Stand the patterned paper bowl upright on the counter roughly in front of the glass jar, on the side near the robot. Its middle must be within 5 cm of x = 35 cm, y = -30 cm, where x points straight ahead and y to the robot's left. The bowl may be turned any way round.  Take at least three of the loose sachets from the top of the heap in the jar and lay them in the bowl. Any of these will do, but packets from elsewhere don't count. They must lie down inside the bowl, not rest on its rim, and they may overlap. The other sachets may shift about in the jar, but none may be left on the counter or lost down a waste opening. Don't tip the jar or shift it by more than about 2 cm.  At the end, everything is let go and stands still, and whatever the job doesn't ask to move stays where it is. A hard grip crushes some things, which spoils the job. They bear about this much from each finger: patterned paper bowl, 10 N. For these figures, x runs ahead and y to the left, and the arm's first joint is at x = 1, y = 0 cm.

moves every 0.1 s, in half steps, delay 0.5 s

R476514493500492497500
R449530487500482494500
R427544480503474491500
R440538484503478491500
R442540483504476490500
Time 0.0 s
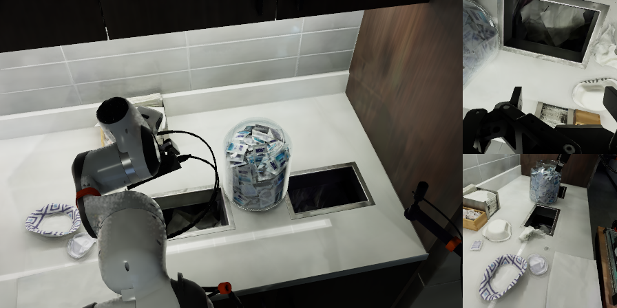C550 R453754451512594531408522467088e473678316

R440540484504474490500
R430544483504472490500
R447536485504476493500
R445538486504476490500
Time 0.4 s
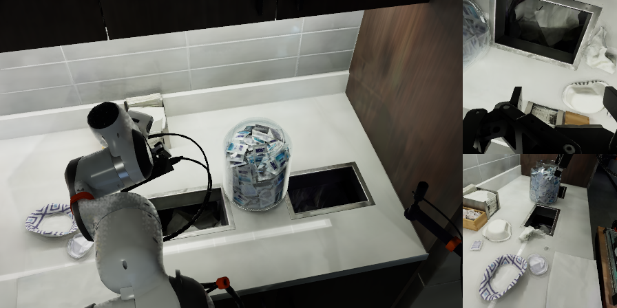C550 R446758450511594531411524460088e473678316

R442540486504474490500
R430544483505470489500
R445536486504476493500
R442538486504476493500
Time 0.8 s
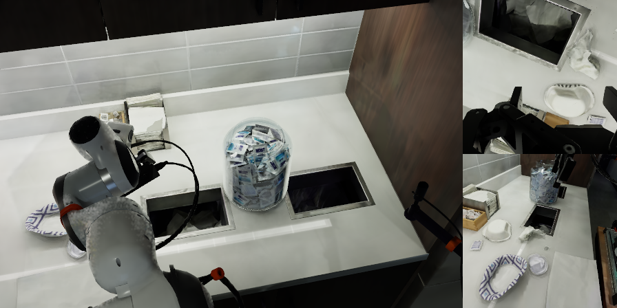C550 R436763447511594533417527450088e473677317

R439540486505474491500
R429544484504470490500
R445536486503476491500
R442538486503478491460
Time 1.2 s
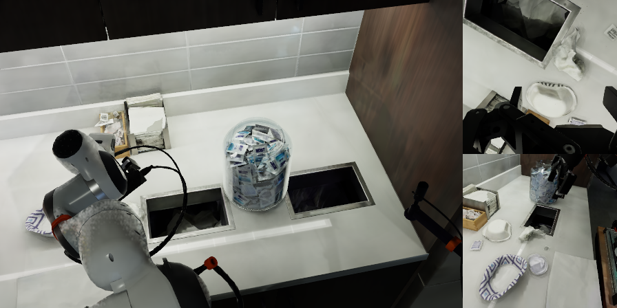C550 R425770443511593535426531440088e472677319

R438540487504476493460
R426544484505472491460
R440536487504478493460
R438538487503480494462
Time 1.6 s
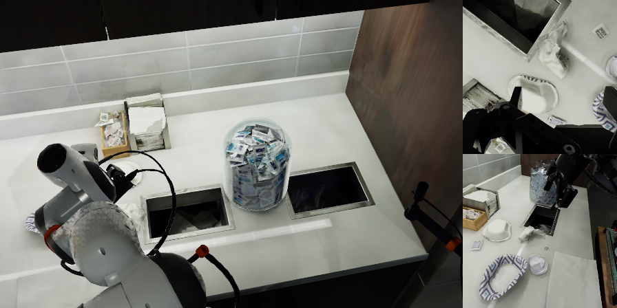C550 R417775441510592537434534433088e470676322

R432540487503478494471
R421542487504474493481
R433532491503480494490
R431534491503480494500
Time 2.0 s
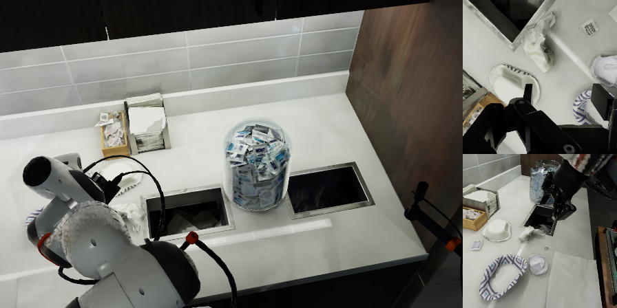C550 R408780439510592539445537425062e468676326

R425534492503478494500
R415540490504474493500
R429532493501480496500
R426536493501480496500
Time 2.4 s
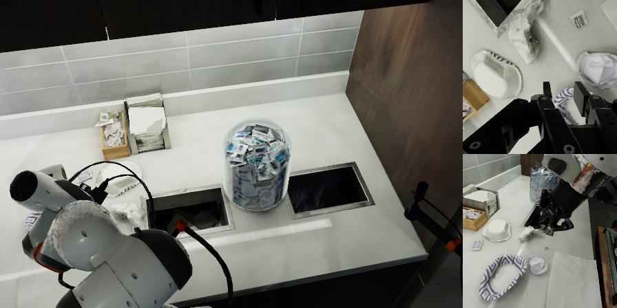C550 R399786435509591540456540420030e465675331

R422536494501478496500
R416540492503476494500
R428534492503482497500
R435532493501484499500
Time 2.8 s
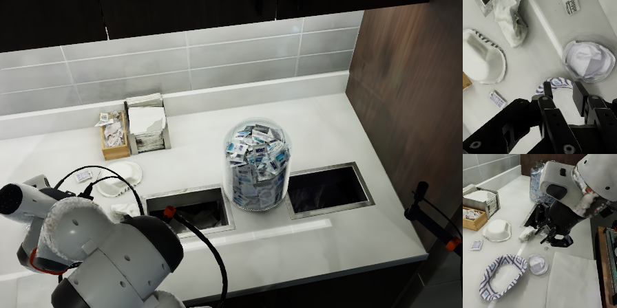C550 R390792432508590542467543416029e461676337

R443526495501486499500
R448520497501486499500
R453516497501488499500
R459514499501490499500
